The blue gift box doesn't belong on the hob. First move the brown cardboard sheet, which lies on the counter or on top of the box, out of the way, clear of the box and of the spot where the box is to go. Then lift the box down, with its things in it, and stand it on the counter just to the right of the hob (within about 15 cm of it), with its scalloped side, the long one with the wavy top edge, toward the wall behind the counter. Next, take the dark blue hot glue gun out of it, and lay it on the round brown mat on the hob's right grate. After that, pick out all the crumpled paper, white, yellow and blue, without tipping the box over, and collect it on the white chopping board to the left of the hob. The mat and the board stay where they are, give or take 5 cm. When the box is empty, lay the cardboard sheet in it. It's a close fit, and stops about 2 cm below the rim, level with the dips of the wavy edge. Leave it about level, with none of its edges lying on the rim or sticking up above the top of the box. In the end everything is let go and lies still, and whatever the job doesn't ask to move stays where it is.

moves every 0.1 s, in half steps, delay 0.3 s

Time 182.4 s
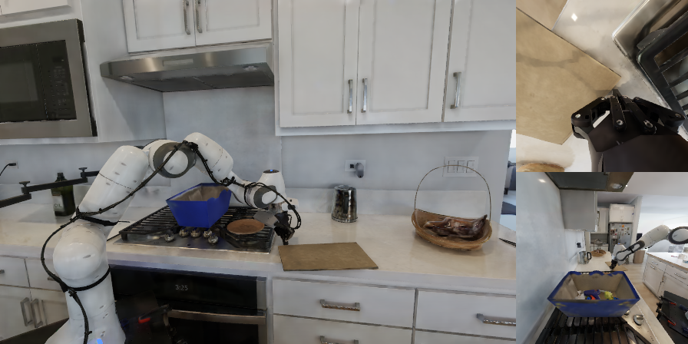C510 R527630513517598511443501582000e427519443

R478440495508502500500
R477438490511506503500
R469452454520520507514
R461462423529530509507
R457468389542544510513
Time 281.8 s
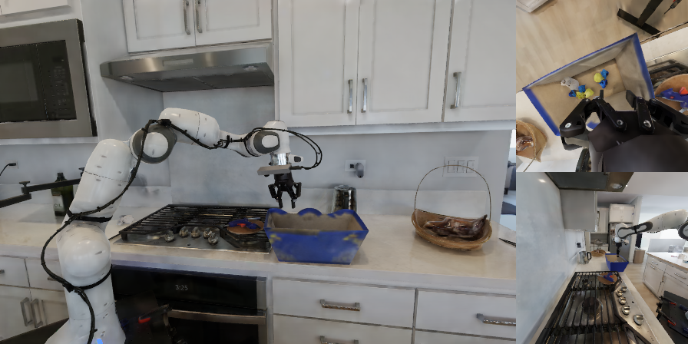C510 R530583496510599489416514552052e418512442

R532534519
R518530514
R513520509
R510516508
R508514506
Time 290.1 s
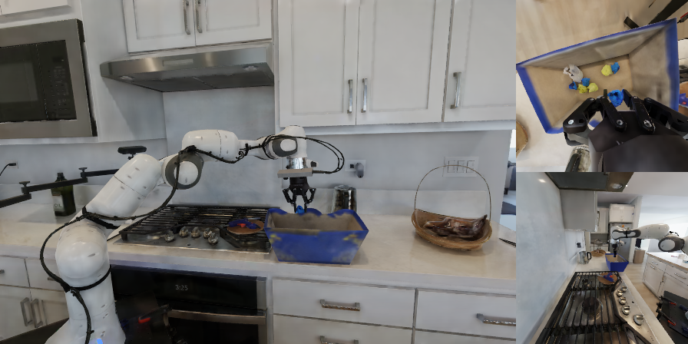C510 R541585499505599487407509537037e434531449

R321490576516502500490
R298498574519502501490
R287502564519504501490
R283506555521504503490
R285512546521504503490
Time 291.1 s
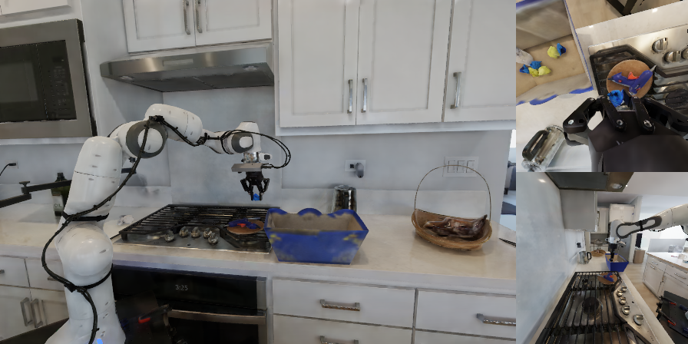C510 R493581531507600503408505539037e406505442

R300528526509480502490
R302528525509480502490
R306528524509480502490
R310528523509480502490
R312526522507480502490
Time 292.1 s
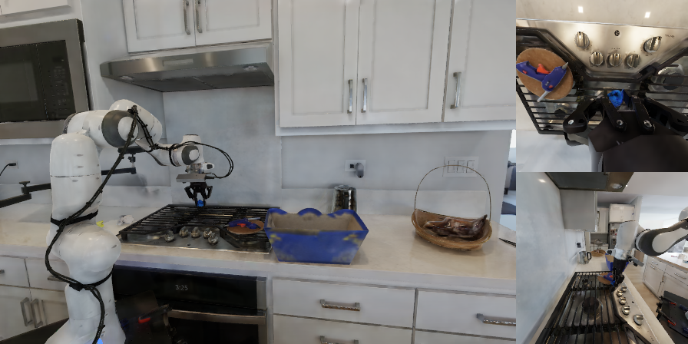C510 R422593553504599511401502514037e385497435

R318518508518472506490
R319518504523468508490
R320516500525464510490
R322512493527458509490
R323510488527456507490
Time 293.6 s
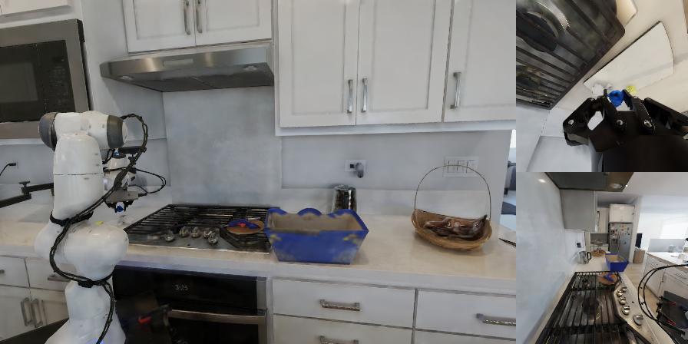C510 R313601565470586541416496446037e371499441

R441594567506496498490
R463588557
R478578543
R491562527
R500548516
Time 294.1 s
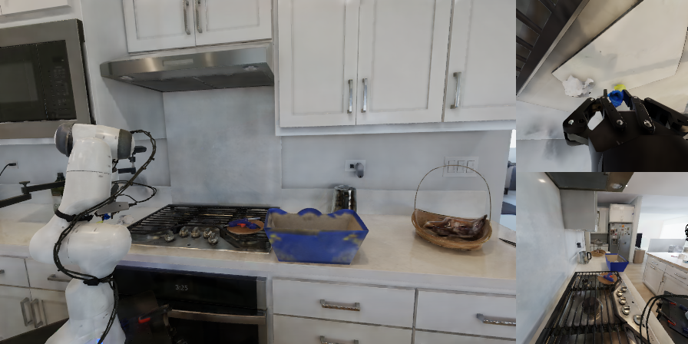C510 R294614571463583543422498437037e367507457

R504526509
R507508504
R507496502
R508490500
R508490498
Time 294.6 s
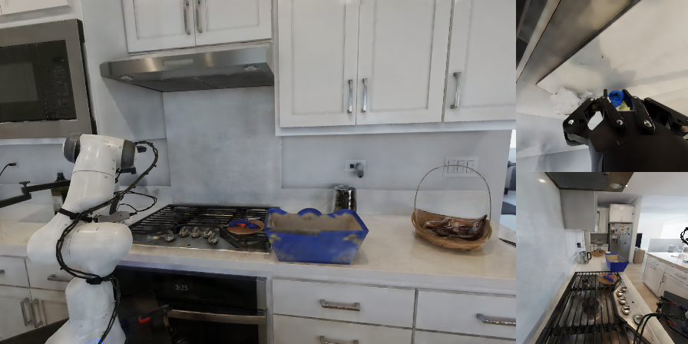C510 R291626576463582542423497437037e364515467

R510492497
R509494496
R509494494
R508494492
R508494492
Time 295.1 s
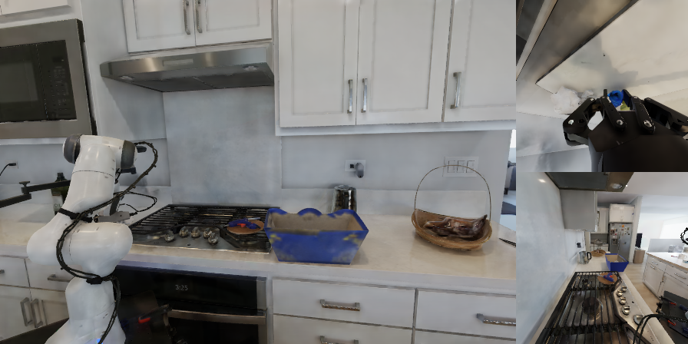C510 R291626577463582544423499437037e364516467

R506496490
R506498492
R502502493
R501502498
hold
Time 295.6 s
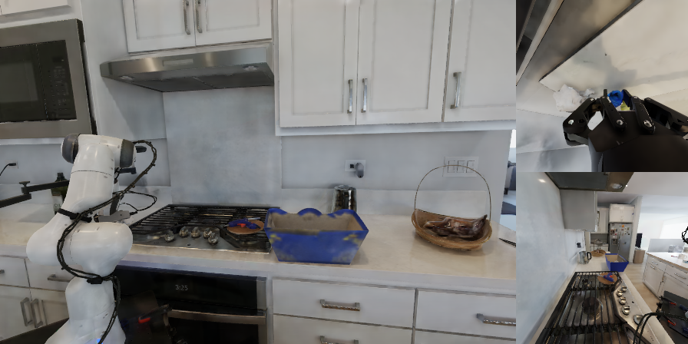C510 R292625576464582545423500437037e363515466

hold
hold
R499500502500500500518
R499500502500500500518
R499500502500500500518
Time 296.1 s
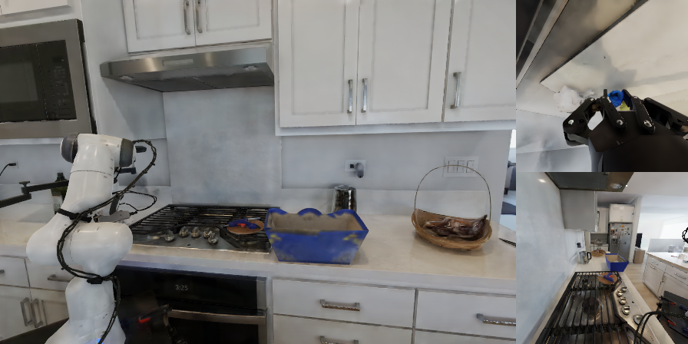C510 R292625576464582544423500437037e363514466

R499500502500500500511
hold
hold
hold
hold
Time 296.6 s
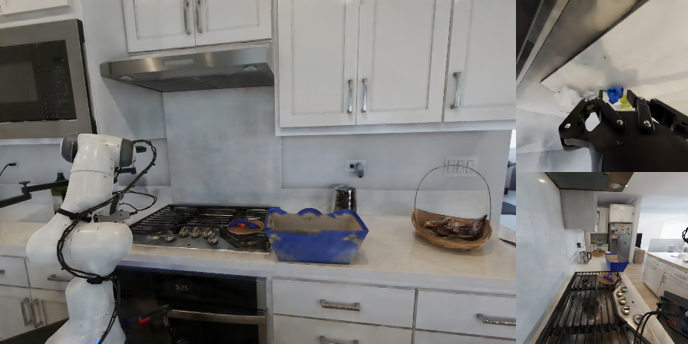C510 R292625576464582544422500437055e364514465

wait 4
R506482492
R514464484
R532428465
R551400443
R588398427491508498500
R619410417486516493500
R655436414481526491500
R676456415476532488500
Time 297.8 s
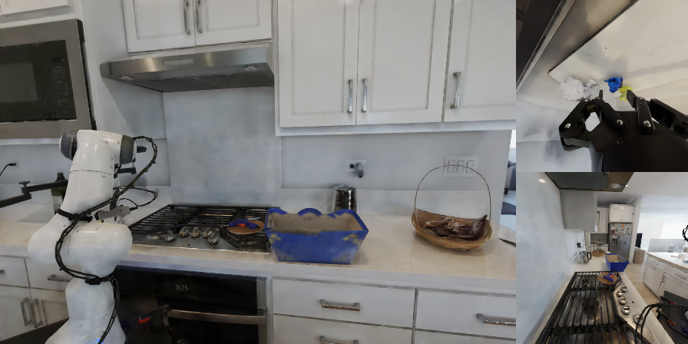C510 R295615575463581546422499438054e366510460

R691468415474538488500
R695472416472542489500
R696472418473546491500
R692472419473546493500
R688472420473546493500
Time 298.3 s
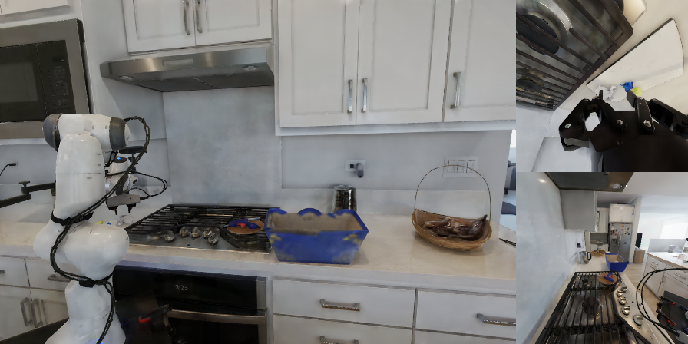C510 R322603566475587543412497453054e371499441

R684472421473546493500
R683474423475546492500
R684476427475544492500
R682478428475542492500
R680478430478542493500
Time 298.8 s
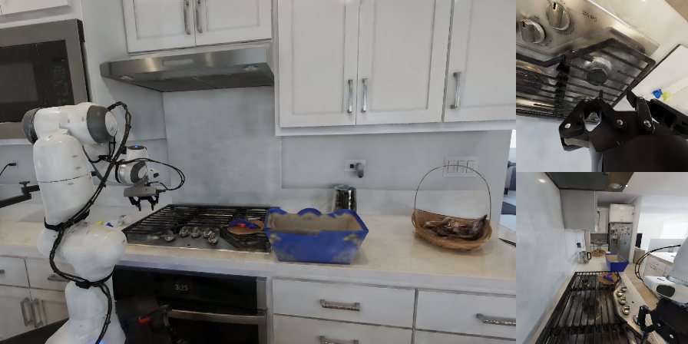C510 R359597556491594534402497482054e372494424

R677478435482540496500
R674476440487538499500
R673476442490536501500
R673476442492536502500
R672476445492536502500
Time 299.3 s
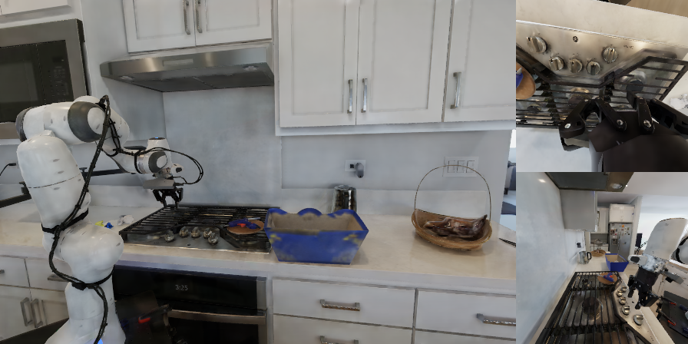C510 R395592545503597524401500511054e372494417

R672476445492536502500
R670476447492534502500
R671478451493534504500
R673482457493534504500
R674484461493534504500
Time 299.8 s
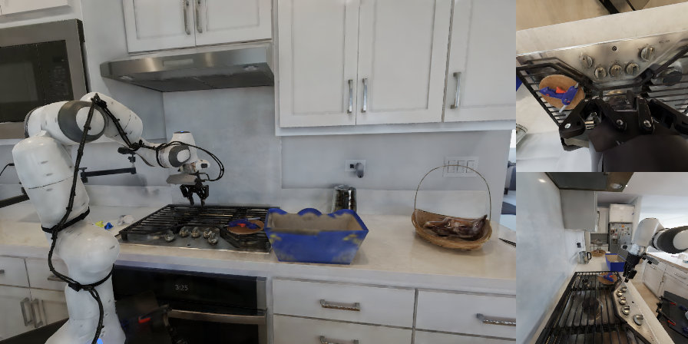C510 R430586534508598520406501535054e375493416

R676488462493534506500
R676490462491534506500
R677494458489532507500
R679496457487530507500
R678500453482526509500
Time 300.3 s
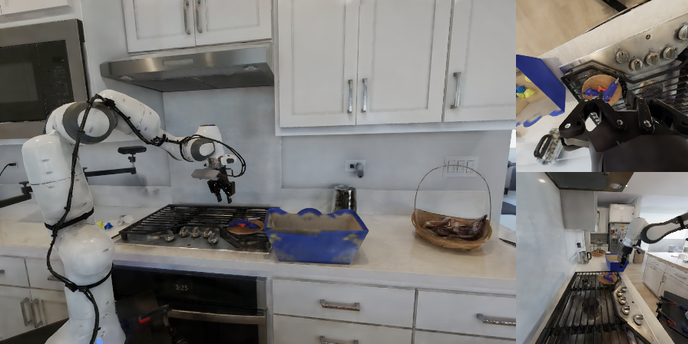C510 R463581523513598517417501556054e382494420

R679504451478524510500
R679508449476522510500
R681510449476522510500
R681514449474522511500
R683514448474522511500
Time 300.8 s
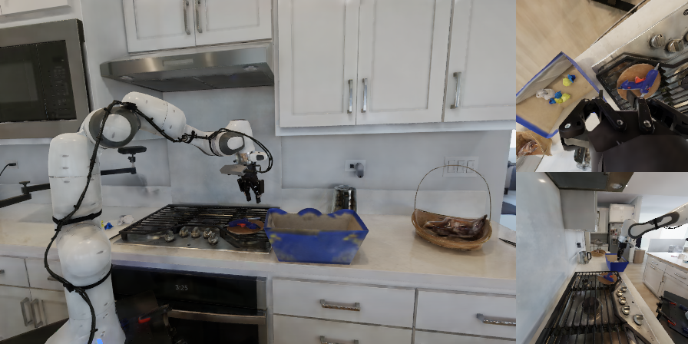C510 R496578510513599506430505571054e397498428

R672518455476520510500
R662524462478518510500
R628546477484512508500
R605558491491508504500
R569558505
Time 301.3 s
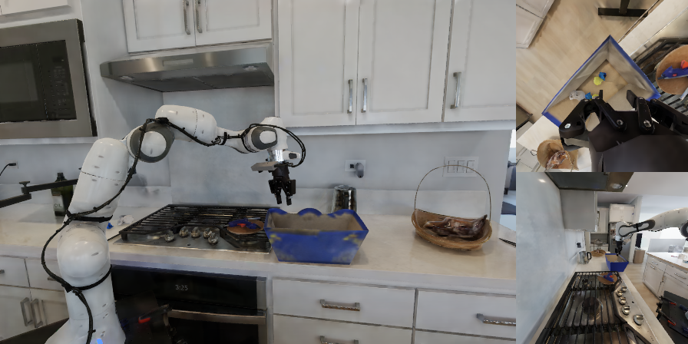C510 R529578494508599487443515581054e419512440

R537560507
R516544506500498506500
R508526506502496506500
R505514505
R503510503
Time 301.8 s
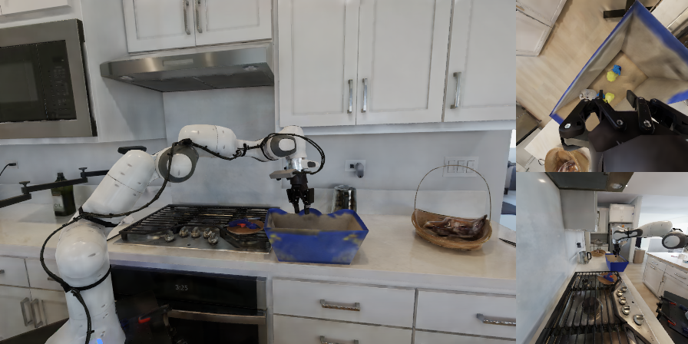C510 R542587492507598482447519583054e432526446

R501510502
R501512502502498506500
R499514502502496506500
R499512504
R499508504
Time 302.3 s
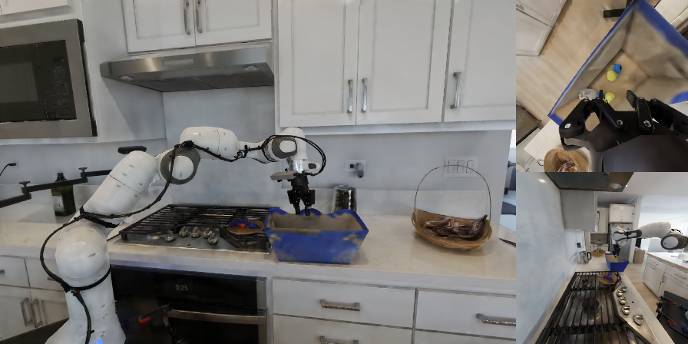C510 R543588492507598482447519583054e433528447

R497502505
R497498503
R497496503
R497496503
hold
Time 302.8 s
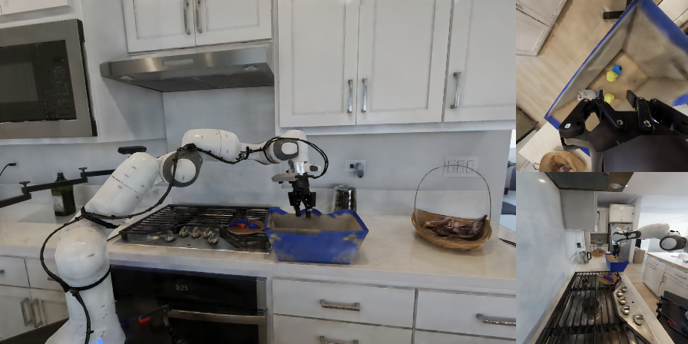C510 R543590492505598482445518582054e434529447

hold
hold
hold
hold
hold
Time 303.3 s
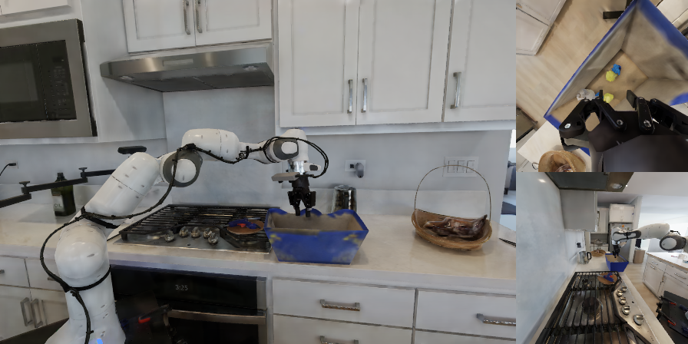C510 R543590493505598482445517582054e434529447

R499504480497502503494
R497510464494502508494
R500534461494502508495
R503556464495502505500
R505596478
R503626489
R503636497
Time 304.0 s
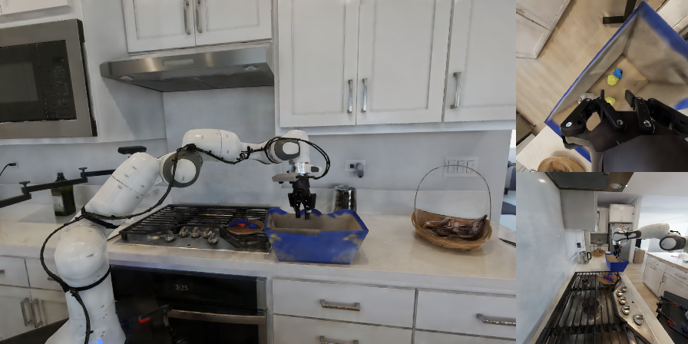C510 R542591489501598481445517582048e435530446

R502636499
R502608499
R500580500
R500544500500504494500
R502520499500504494500
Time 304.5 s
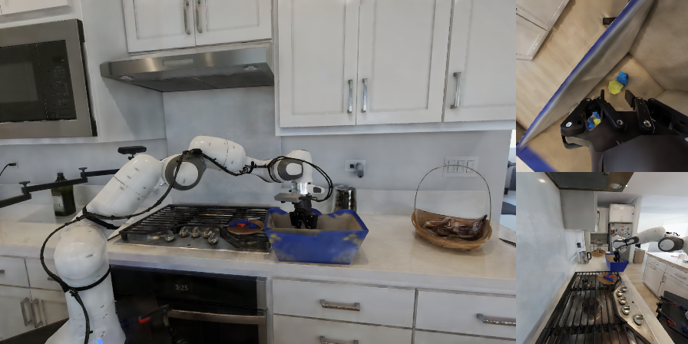C510 R542613487499598480444516581048e436532446

R502506501500504494500
R502500501500504494500
R502500501500504494500
R506510498500506492500
R505518495499508490500
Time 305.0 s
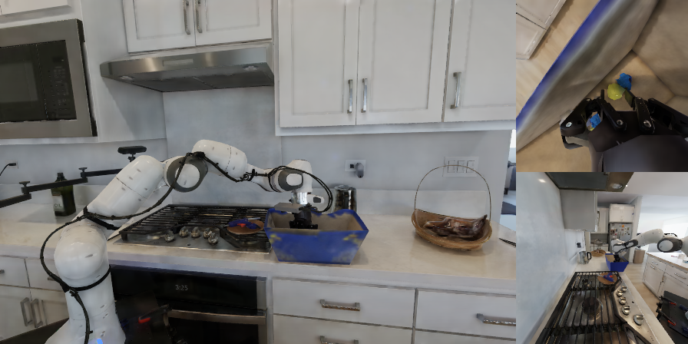C510 R542620487499598480443516581048e437533447

R502530491500506492500
R499538490498504494500
R497538490
R498538492
R498526494
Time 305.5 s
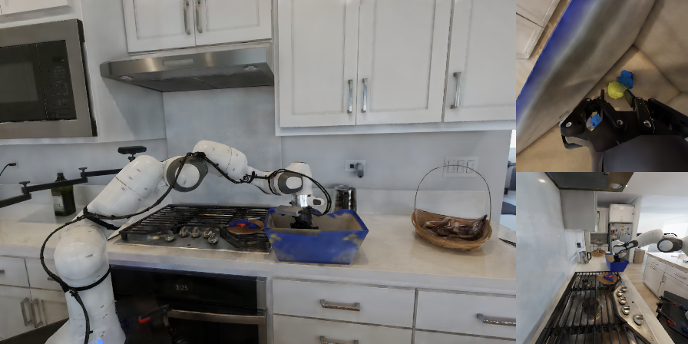C510 R544624487502598481446517583048e437533447

R501518496
R503510497
R506506498
R506504498497502497460
R506504498497502497460
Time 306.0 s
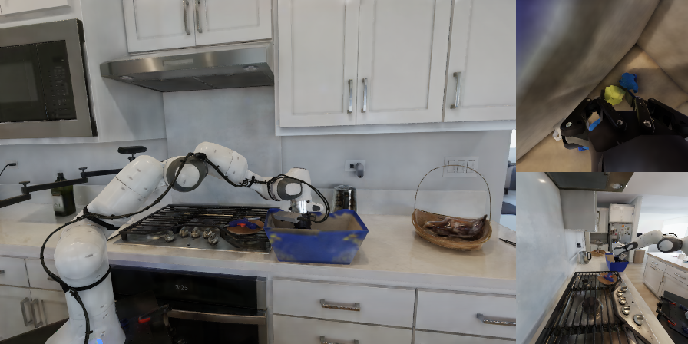C510 R543629487502598481447517583048e437533447

R505504497497500497460
R503506497498500499462
R503506495496500499464
R503506497496500499464
R503506497496500499464
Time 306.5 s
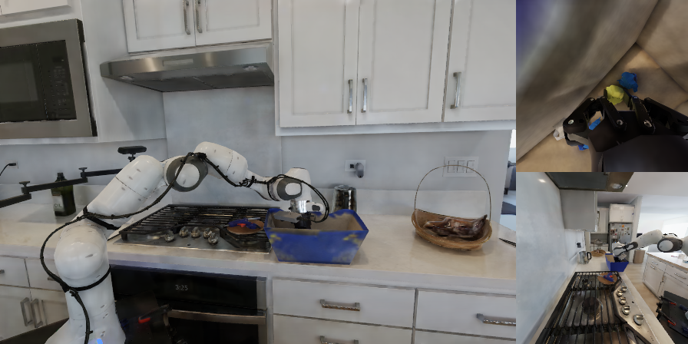C510 R543628487502598481447517583036e437533447

R503506497
R501506498
R501506498
R501506498
R501506496
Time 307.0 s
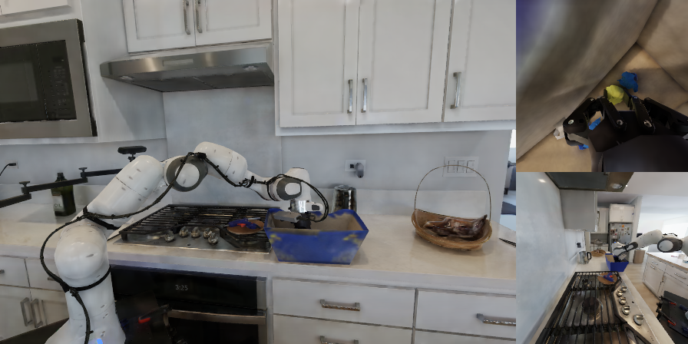C510 R543628487503598480447518583036e437533447

R501506496
R501506496
R501506498
R501506498
R501506496
R501506496
R501506498
R501484498
R500464500
R501430502
R496398507
R492352508
R487320505
R485298504
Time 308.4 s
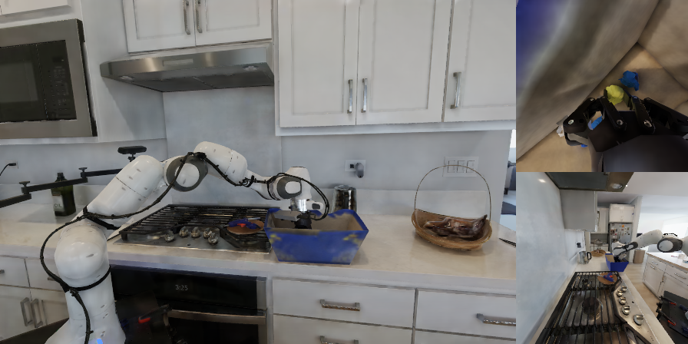C510 R544626486503598479448519583036e436533447

R484290500
R477314506
R471340514501494504490
R450386532505488503490
R432420549511482501490
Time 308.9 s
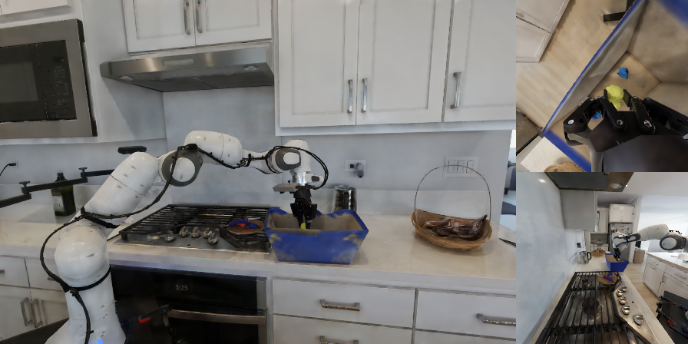C510 R543593487504598479450520584036e433528446

R393456573515474502490
R360478590519470503490
R332492602521468503490
R314498602523468502490
R305502601523470502490
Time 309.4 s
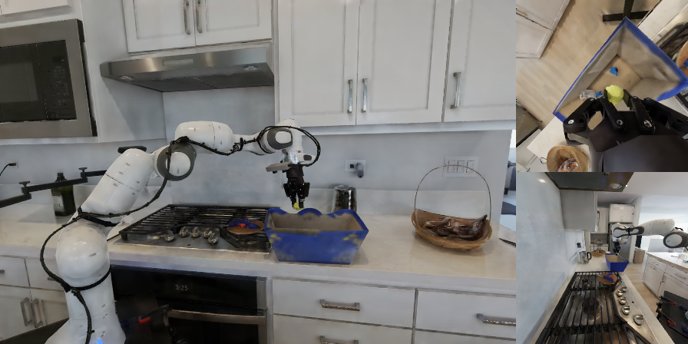C510 R536580496507598482446518582036e429523446

R302502595525472502490
R302506589525472502490
R303508585525474502490
R303510576521472503490
R303512570519470501490
